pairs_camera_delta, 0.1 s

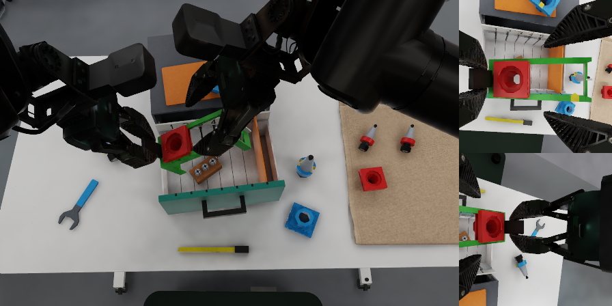R -62 -39 577, -59 41 70, -17 -91 39, 74. L -135 -9 615, 38 30 87, 17 91 -39, 26. Camera 850, -1 -39 -92

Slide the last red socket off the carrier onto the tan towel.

R: position x=-3 y=+3 z=+7 rotation rx=+0.2 ry=+0.0 rz=+0.1 grip=+1 | L: position x=+0 y=+0 z=+0 grip=-26
